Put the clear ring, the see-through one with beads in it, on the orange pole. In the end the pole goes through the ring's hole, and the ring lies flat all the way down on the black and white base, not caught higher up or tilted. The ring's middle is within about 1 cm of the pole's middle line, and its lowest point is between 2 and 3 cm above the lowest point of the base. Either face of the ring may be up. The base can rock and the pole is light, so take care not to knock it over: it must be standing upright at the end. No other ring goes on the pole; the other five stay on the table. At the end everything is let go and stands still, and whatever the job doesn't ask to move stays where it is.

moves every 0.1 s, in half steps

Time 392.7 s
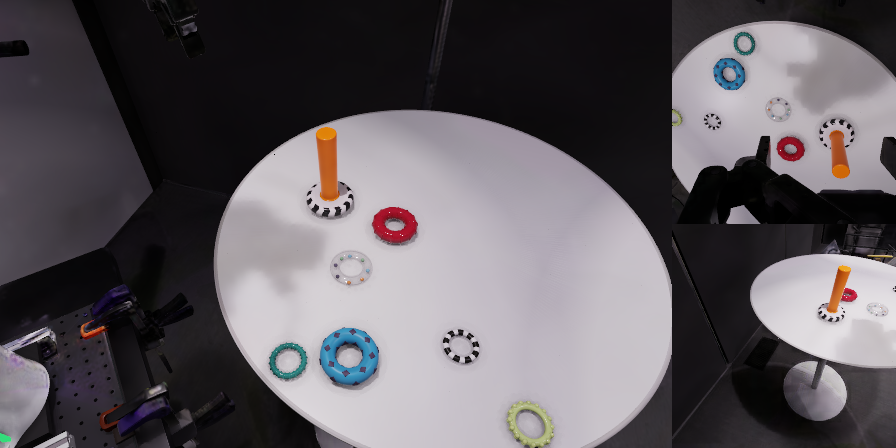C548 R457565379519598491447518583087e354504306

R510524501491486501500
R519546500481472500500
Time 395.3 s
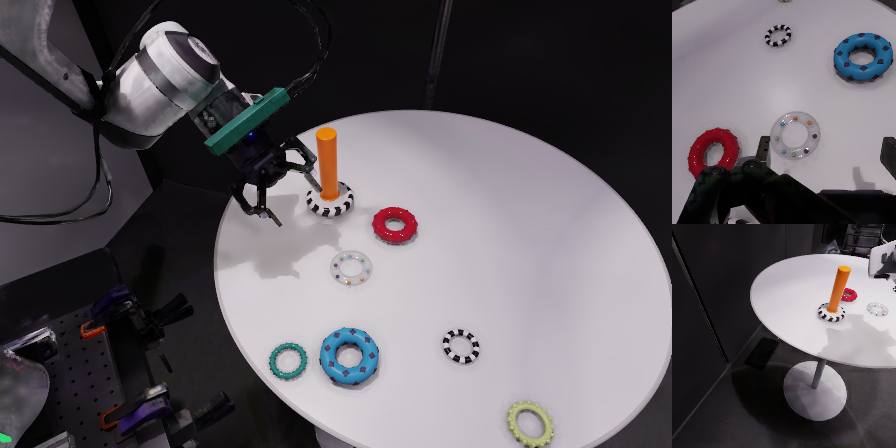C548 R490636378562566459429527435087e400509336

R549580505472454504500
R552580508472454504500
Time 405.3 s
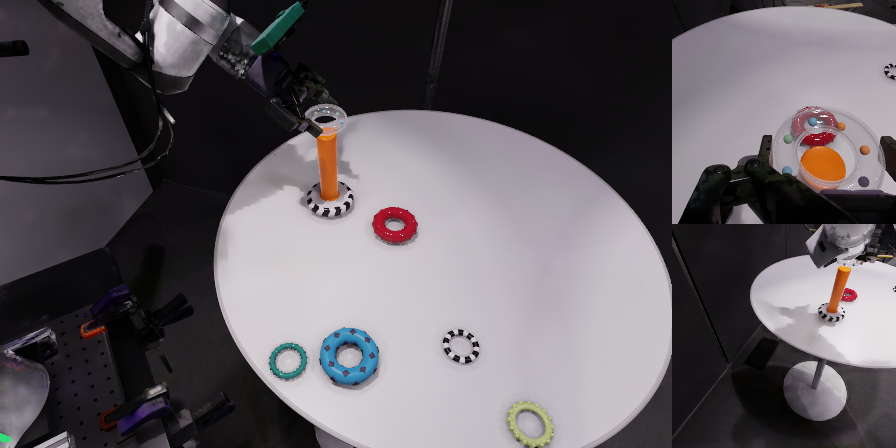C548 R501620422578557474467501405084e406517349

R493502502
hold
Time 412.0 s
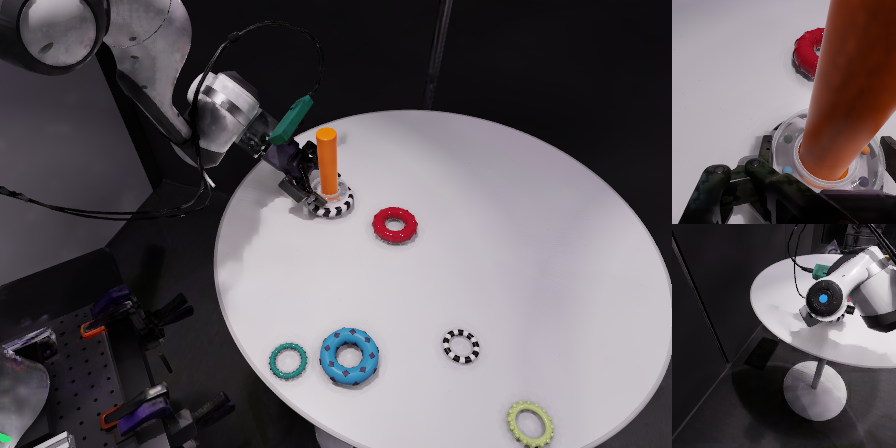C548 R502665422577557473467500406085e420540364

hold
hold
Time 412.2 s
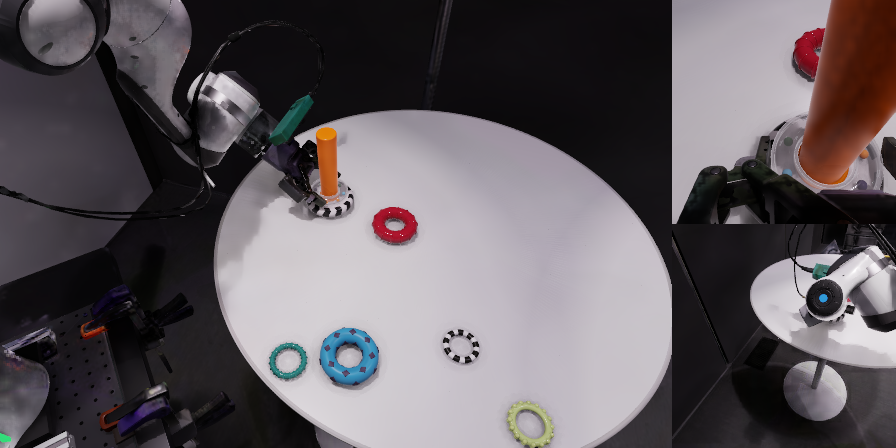C548 R502664422577557473467500406087e420540364

hold
hold
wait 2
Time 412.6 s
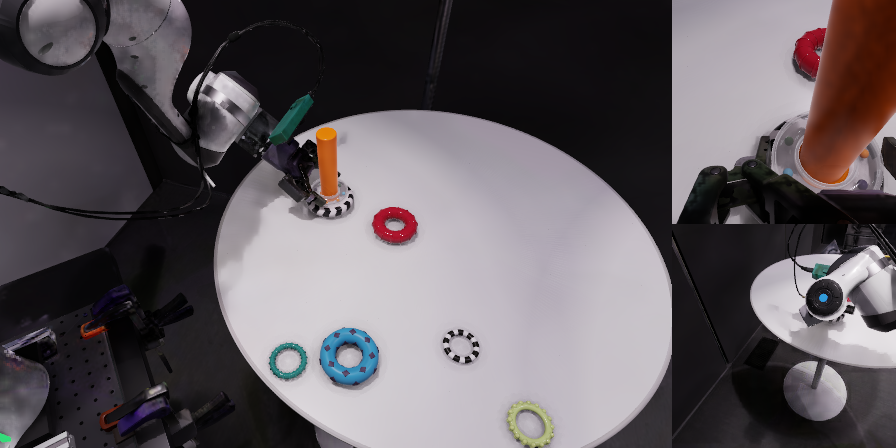C548 R502664422577557473467500406087e420540364

hold
hold
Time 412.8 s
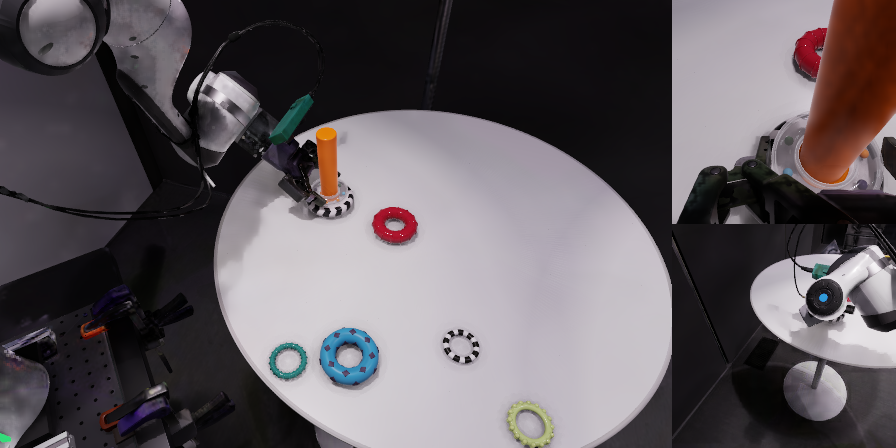C548 R502664422577557473467500406087e420540364

R495500503
R488496505
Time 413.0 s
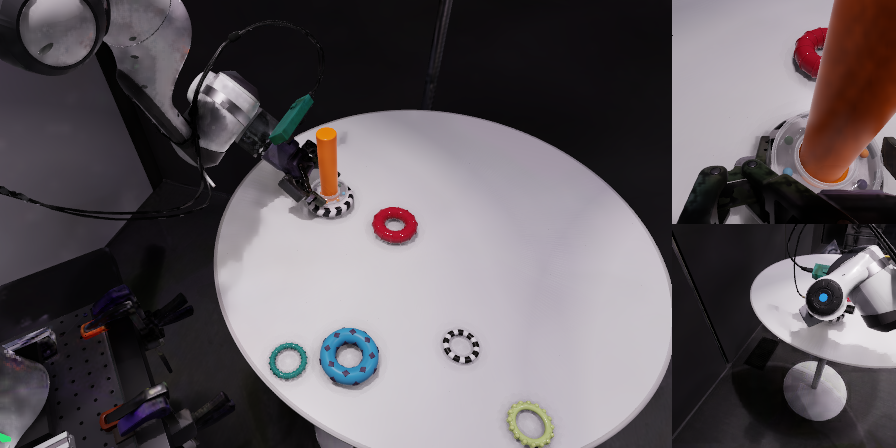C548 R502664422577558473467500406087e420540364

R474486509
R463476512
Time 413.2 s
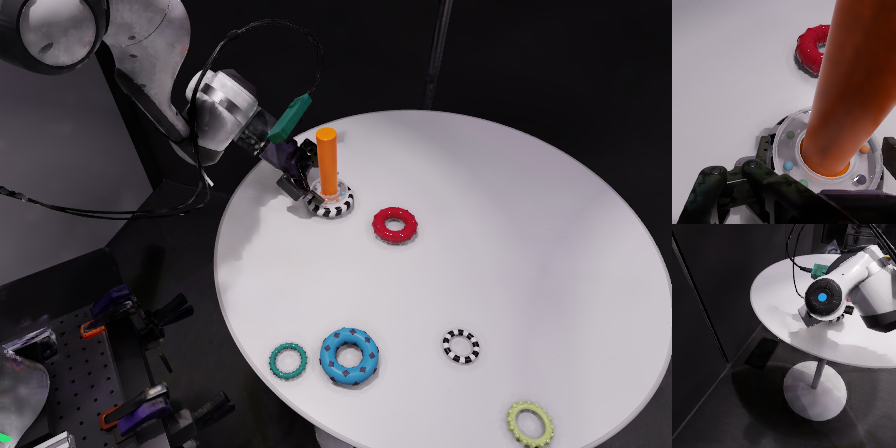C548 R500664423577558473467500405087e419539364

R443448516
R426424517
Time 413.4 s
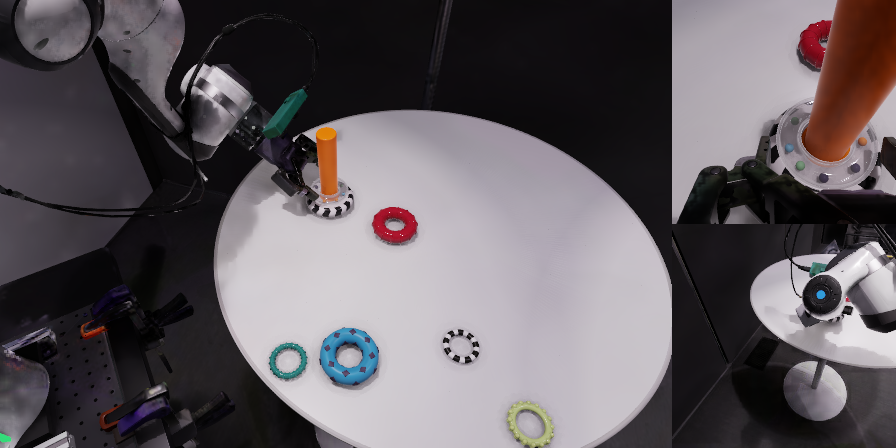C548 R497662425576560474468500405087e418537364

R420396515495502494500
R419380511495502494500
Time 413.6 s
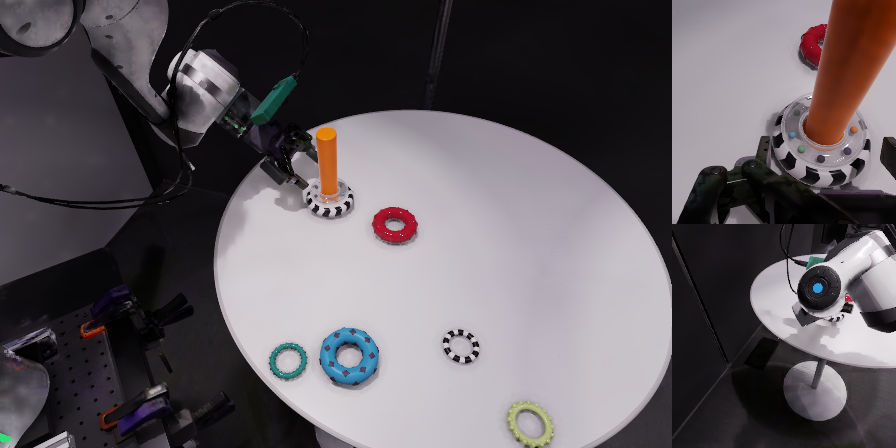C548 R491655428576560475468501405087e415533363

R444408499495502494500
R468440488495502494500
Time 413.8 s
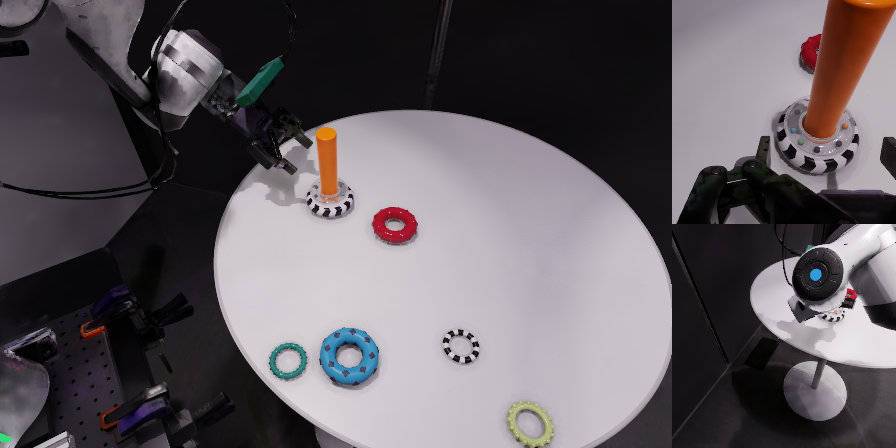C548 R486648430576560475468501405087e411529361

R487474479495504494500
R496494478495504496500
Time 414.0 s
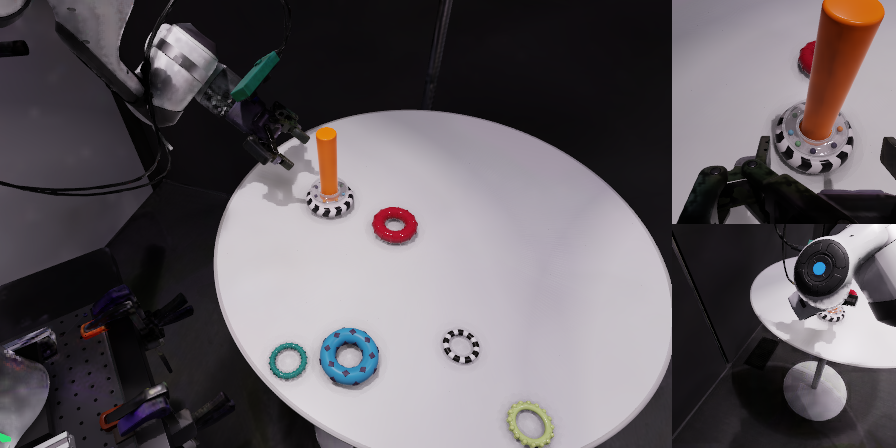C548 R485646430577559475469501405087e410527360

R500500481495504496500
R501498484495504496500
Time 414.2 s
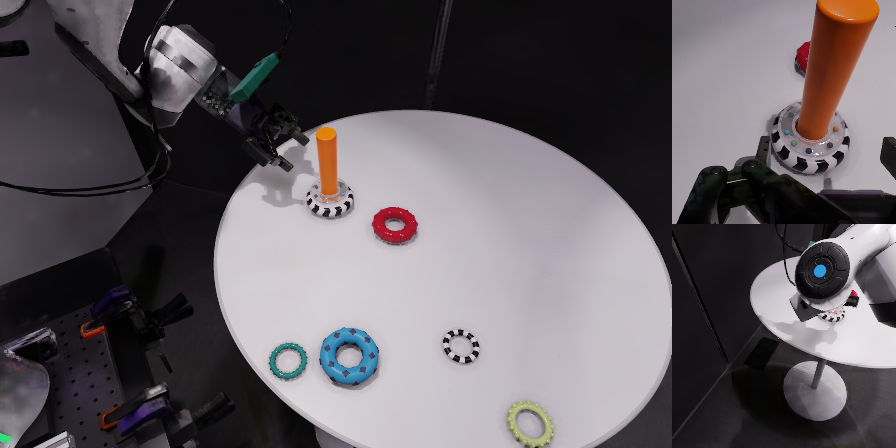C548 R485646429577559474468500405087e410527360

R501498490497504497500
R501498496
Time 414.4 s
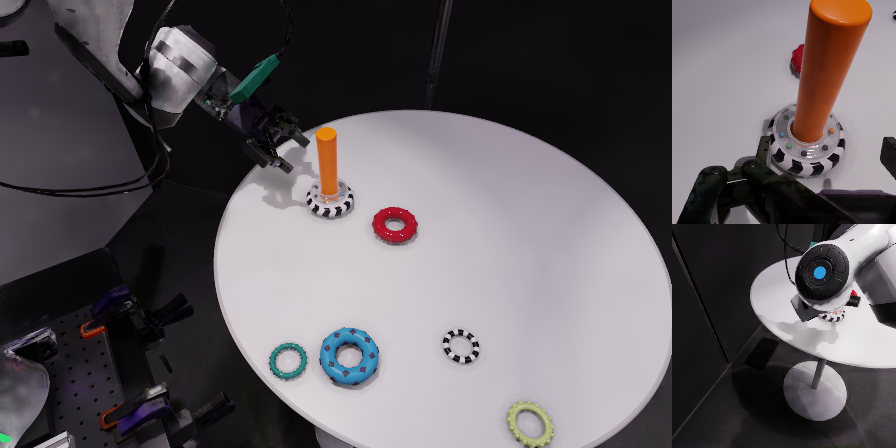C548 R486646427577558473467499406087e410527360

hold
hold
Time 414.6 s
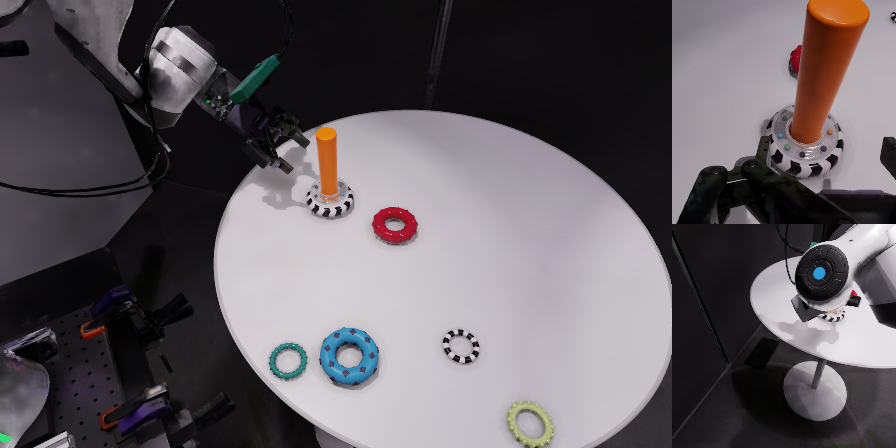C548 R486646427577558472467499406087e410527360

R499498504
R501498504
